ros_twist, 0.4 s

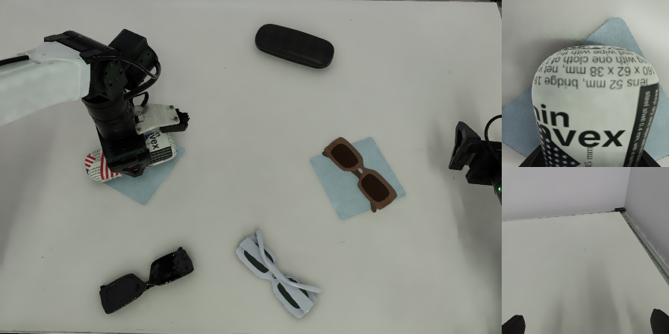R 375 -392 95, 96 -5 -29, -7 -100 -6, 95. L 374 207 22, -1 1 -100, -93 -37 1, 66. Camera 2 -2 712, 45 0 -89, 0 -100 0

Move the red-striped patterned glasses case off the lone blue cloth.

right_twist: {linear: {x: 0.000, y: 0.000, z: 0.000}, angular: {x: 0.00, y: 0.00, z: 0.00}}
right_gripper: {position: 0.095}
left_twist: {linear: {x: 0.000, y: -0.001, z: 0.000}, angular: {x: 0.00, y: 0.00, z: 0.00}}
left_gripper: {position: 0.052}
